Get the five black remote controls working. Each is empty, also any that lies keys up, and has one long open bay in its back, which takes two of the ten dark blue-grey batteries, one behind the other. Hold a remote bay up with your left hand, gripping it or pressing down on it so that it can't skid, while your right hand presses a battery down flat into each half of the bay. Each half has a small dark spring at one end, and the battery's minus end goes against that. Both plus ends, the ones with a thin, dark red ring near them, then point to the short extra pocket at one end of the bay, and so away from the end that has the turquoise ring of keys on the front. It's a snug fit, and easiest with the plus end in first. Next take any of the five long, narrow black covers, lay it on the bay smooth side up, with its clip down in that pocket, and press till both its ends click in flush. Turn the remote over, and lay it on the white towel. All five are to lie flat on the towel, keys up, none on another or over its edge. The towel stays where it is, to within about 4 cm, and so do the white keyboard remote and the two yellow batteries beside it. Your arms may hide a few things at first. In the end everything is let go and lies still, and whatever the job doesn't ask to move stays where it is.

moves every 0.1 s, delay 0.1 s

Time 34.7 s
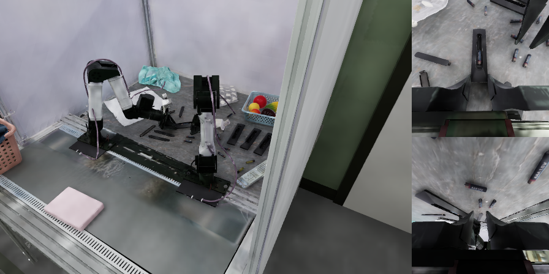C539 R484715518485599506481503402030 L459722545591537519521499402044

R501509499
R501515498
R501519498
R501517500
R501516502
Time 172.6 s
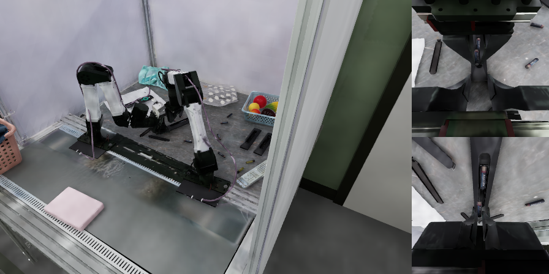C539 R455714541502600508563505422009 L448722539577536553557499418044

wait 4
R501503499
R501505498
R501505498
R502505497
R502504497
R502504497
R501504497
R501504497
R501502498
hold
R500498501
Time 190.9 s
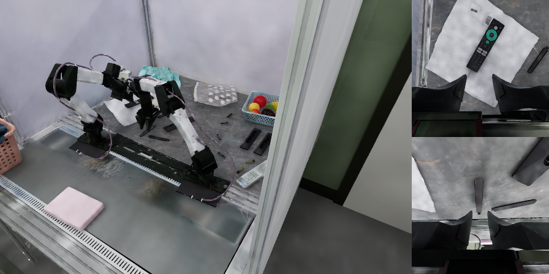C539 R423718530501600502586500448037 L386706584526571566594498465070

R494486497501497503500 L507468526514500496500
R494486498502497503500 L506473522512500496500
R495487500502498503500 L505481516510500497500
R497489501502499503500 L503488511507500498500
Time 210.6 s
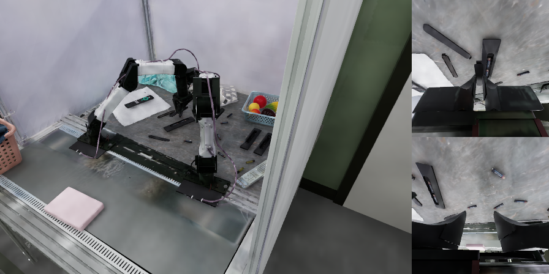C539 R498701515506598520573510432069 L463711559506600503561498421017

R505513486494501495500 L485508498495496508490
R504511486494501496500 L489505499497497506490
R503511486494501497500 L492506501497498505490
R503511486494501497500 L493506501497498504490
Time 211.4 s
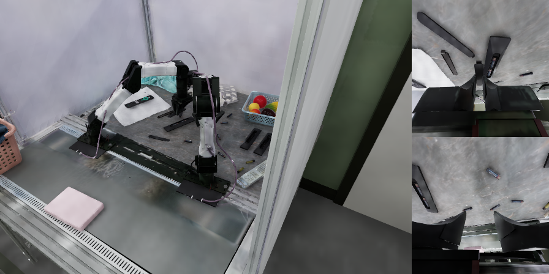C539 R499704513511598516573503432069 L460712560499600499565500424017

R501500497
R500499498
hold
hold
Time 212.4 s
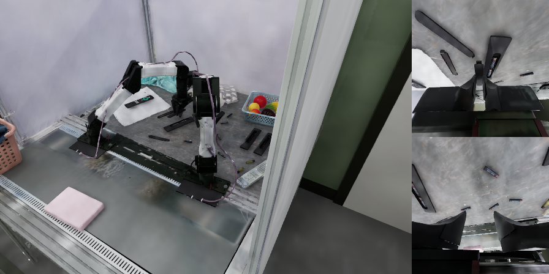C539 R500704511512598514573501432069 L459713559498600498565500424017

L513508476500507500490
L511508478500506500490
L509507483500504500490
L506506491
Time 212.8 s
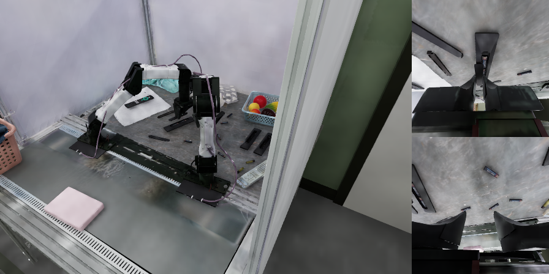C539 R500704511512598514573501432069 L462714553498600498560500420017

L503508495
L502510495500501501490
L502509495
L501512495499501503490
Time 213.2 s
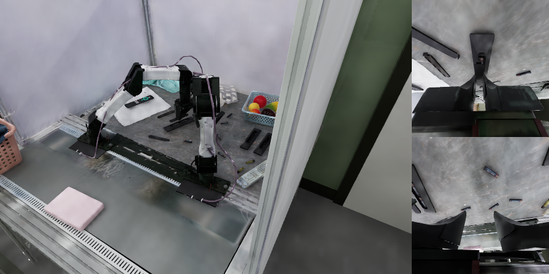C539 R500704511512598514573501432069 L463715552498600498559500419017

L500514495499501503490
L500512495499501503490
L501506496
L502500496
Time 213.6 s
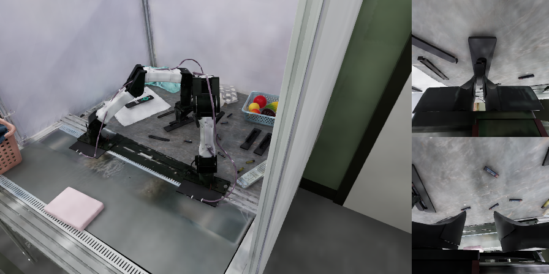C539 R500704511512598514573501432069 L463719552494600496559500419017

L503499496
L503499496
L503499496
L503499497
L502499498
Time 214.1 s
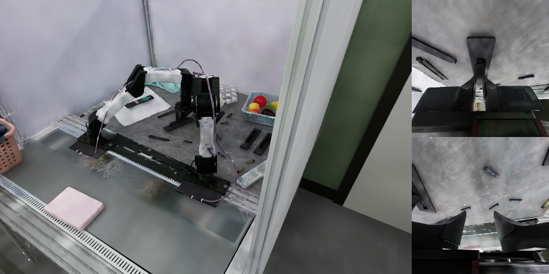C539 R500704511512598514573501432069 L463719551494600496558500419017

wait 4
L500498502
L501497502501499499490
L501498502
L502498502
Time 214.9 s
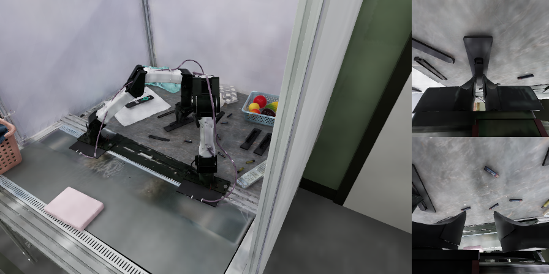C539 R500704511511598514573501432069 L463719550494600497558500419017

L501498502
L500498502
L500498502
L500498502
L500498502
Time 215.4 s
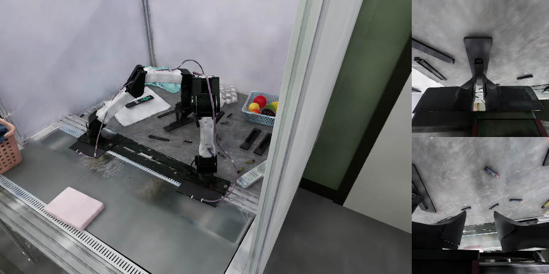C539 R500704512511598514573502432069 L464719550495600497558500419017

L499498501
L499497501
L499498501
L499498501
L499498500
L499498500
L500498500500500500514
L500498500500500499512
L500497500500500499511
L500498500
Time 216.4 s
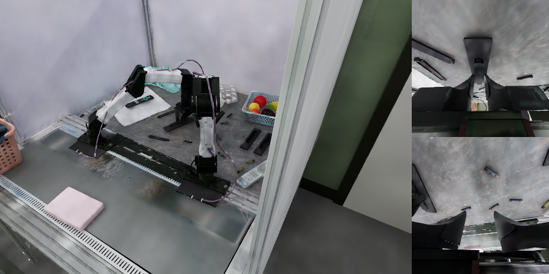C539 R500704512511598514573502432069 L464720550495600497558500419028

L501497500
L501496500
L503484501502500496500
L505473502503500493500
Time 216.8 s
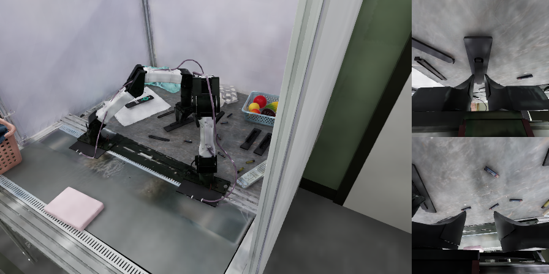C539 R500704512511598514573502432069 L464719550495600497558500419028

L504476502503500494500
L503483502502500496500
L501495501
L500505500
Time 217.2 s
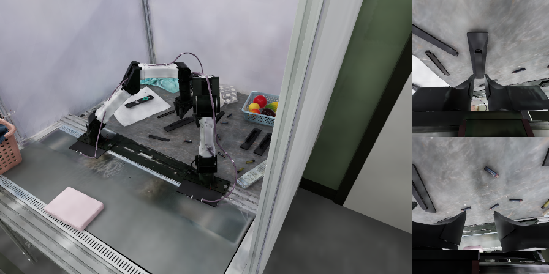C539 R500704512511598514573502432069 L465711551502600500558498419028

L500507500499500502472
L500507500499500502472
L500507500499500502483
L500507500
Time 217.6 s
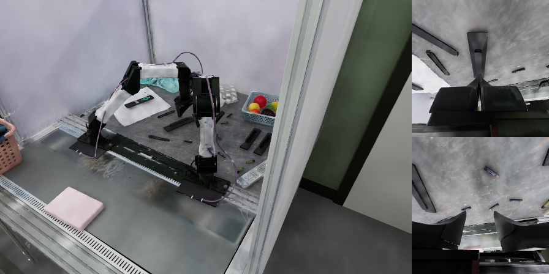C539 R500704512511598514573502432069 L465711551503600500558498419000

L501507500
L501507500
L495509497
L489511493500500500500
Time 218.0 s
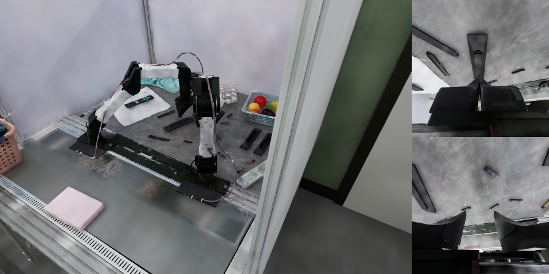C539 R500704512511598514573502432069 L466711551503600500558498419000

L485510491
L487503491502500497500
L498489495504499491500
L501489496504500492500
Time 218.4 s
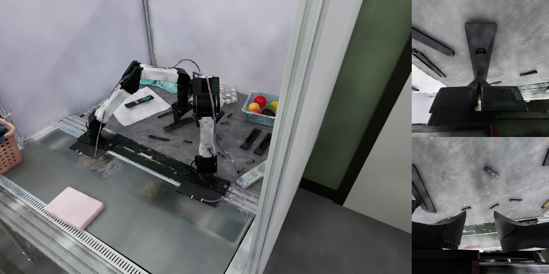C539 R500704512511598514573502432069 L459718549497600497559500419000

L501491496503500493500
L501492495503500494500
L498492493503500494500
L496493492503500495500
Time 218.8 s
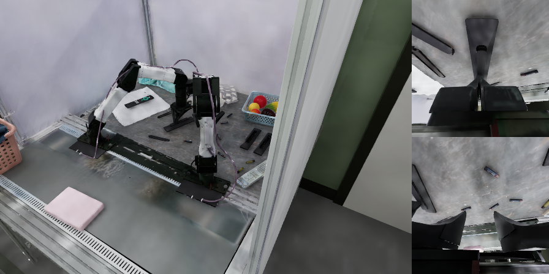C539 R500704512511598514573502432069 L458718548500600499559499420000

L497494493503500496500
L499493495503501496500
L500493496502501496500
L500493496502501497500
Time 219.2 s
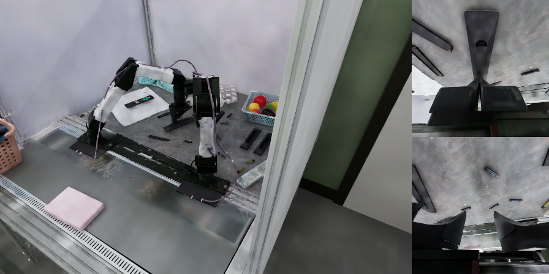C539 R500704512511598514573502432069 L457718547501600500560499420000

L500493496502501497500
L500493496502501497500
L500493496502501497500
L501494498
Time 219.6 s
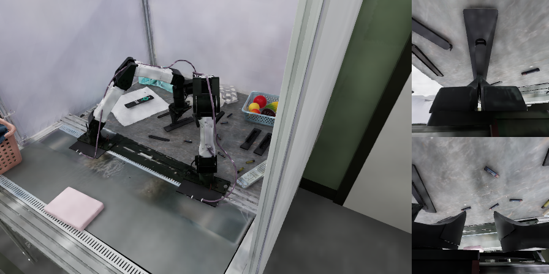C539 R500704512511598514573502432069 L457718546502600500559499419000

L502495501
L502496503
L501498502
hold
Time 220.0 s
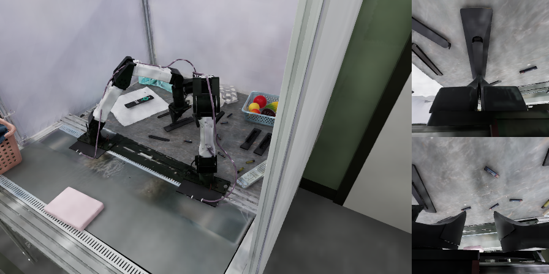C539 R500704512511598514573502432069 L458717546504600502559499419000

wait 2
L498505500499499502500
L497510500498499503500
L496515499498500505500
L495519499497500506500
L494524498497500507500
L492529498496500509500
L491534497496500510500
L490535497496500510500
L490535497496500510500
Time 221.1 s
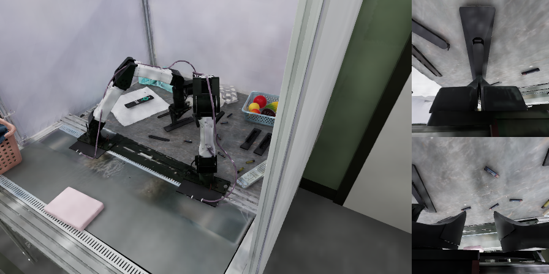C539 R500704512511598515573502432069 L457719546503600501559499419000

L489537497495500511500
L488540496495500512500
L487543496495500513500
L486545495495500513500
L485548495495500513500
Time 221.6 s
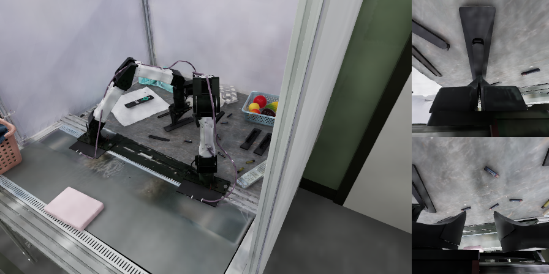C539 R500704512511598515573502432069 L457719546501600501559500419000

L485548495495500513500
L485547495495500513500
L485547495495500513500
L485547495495500513500
L485547495495500513500
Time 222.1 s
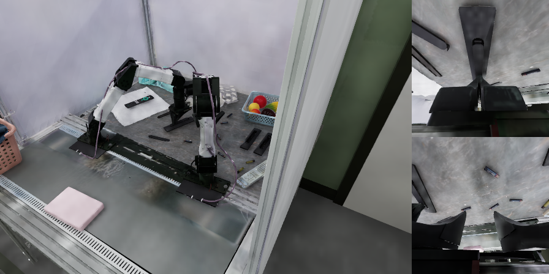C539 R500704512511598515573502432069 L457719546501600501559500419000

L485544495495500512500
L485544495495500512500
L485544495495500512500
L485544495495500512500
L485544495495500512500
L485544495495500512500
L485543495495500512500
L485543495495500512500
L485544495495500512500
L485543495495500512500
L500500500500500500500
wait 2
L499503500
L499503500
L504491502501500497500
L508480504502500494500
L512481508503500494500
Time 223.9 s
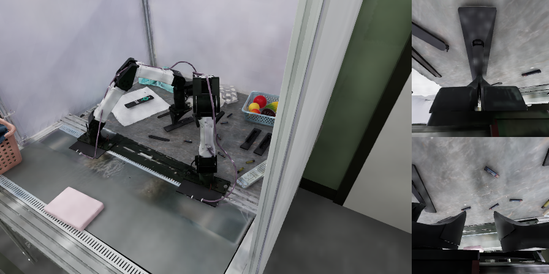C539 R500704512511598515573502432069 L457719546501600500559500419000

L517483511503500494500
L520487515502500495500
L520493515502500497500
L516502514
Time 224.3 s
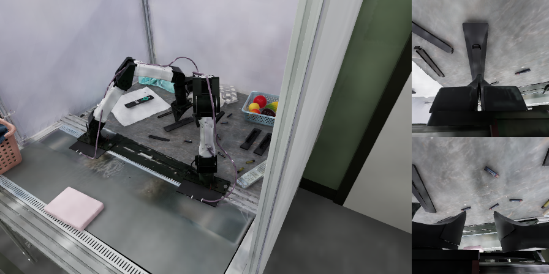C539 R500704512511598515573502432069 L463714548508600504559498419000

L511513513499500504500
L503518510498501506500
L502516510498501505500
L502512509499501504500
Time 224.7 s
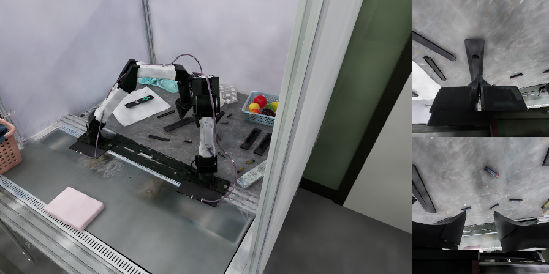C539 R500704512511598515573502432069 L467714551510599505559498420000

L506509510499501503500
L504510509499501503500
L502512508499502504500
L501513508499502505500
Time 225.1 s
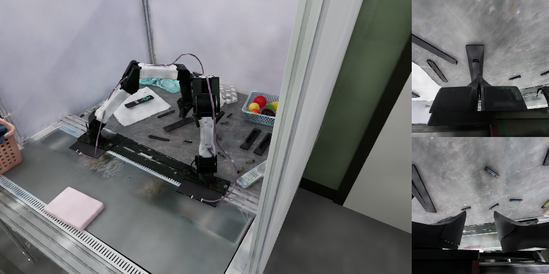C539 R500704512511598515573502432069 L470713552511599505560498420000

L503513509499502504500
L504513509499502504500
L500513507499501504500
L497512506499501504500
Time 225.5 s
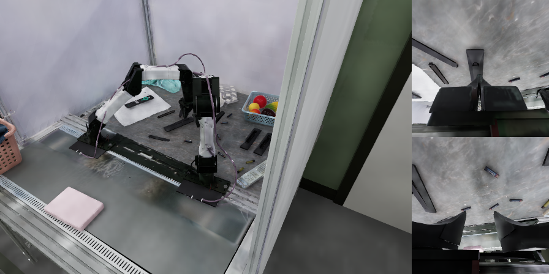C539 R500704512511598515573502432069 L472714554511599506559498420000

L495512504499501504500
L496511504498501504500
L496511504498501504500
L496511504498501504500
L496511503499501503500
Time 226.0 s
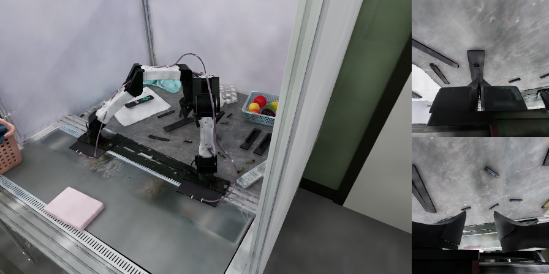C539 R500704512511598515573502432069 L472715555509599505560499420000

L497508501
L499502499
hold
hold
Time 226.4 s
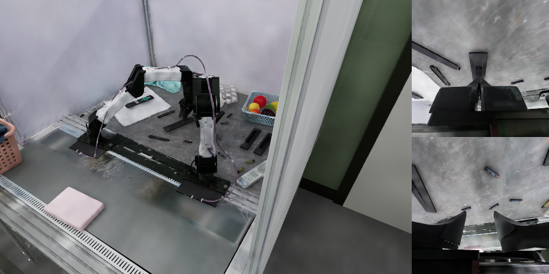C539 R500704512511598515573502432069 L471717556507600505559499419000

L499506498499500501500
L498510498499500502500
L497515498498500503500
L496519497498500504500
L496521497498500505500
L496521497498500505500
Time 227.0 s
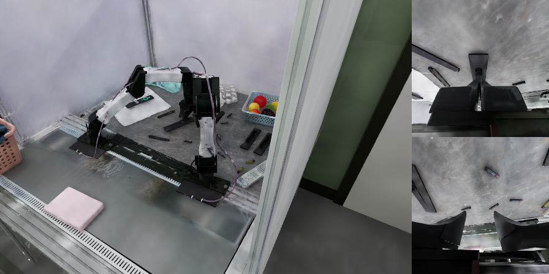C539 R500704512511598515573502432069 L471719555506600504559500419000

L494526496497500506500
L493530496497500507500
L492532495497500508500
L492532495497500508500
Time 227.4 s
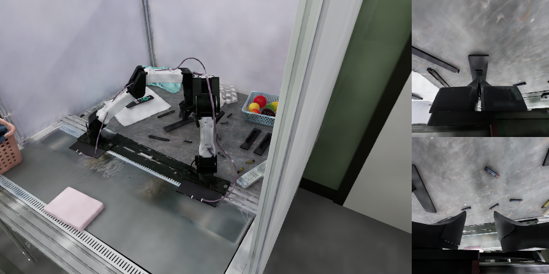C539 R500704512511598515573502432069 L471720555505600503559500419000

L491535495496500508500
L490538495496500509500
L490540495496500509500
L489543494496500510500
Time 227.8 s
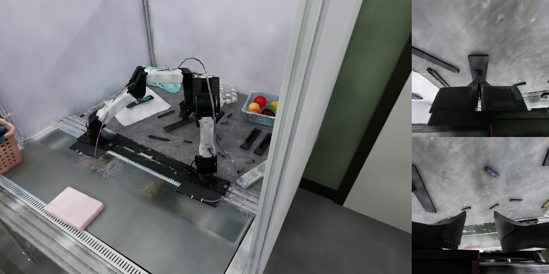C539 R500704512511598515573502432069 L471720555504600503559500419000

L489543494496500510500
L489543494496500509500
L489543494496500509500
L489543494496500509500
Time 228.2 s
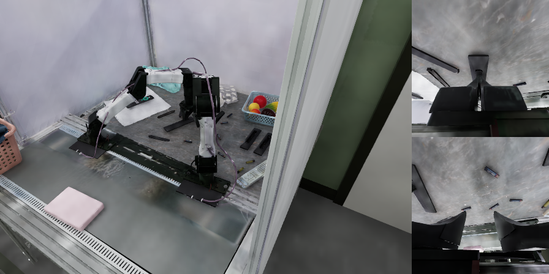C539 R500704512511598515573502432069 L471720555504600503559500419000

L489543494496500509500
L489543494496500509500
L489543494496500509500
L489543494496500509500
L489543494496500509500
L489543494496500509500
L489543494496500509500
L489543494496500509500
L489543494496500509500
L489543494496500509500
L500500500500500500500
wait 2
L500503500
L502488501501500497500
L504473502503500493500
L504469502503500492500
L492463507507498488500
L481456512511497483500
L481455515512496482500
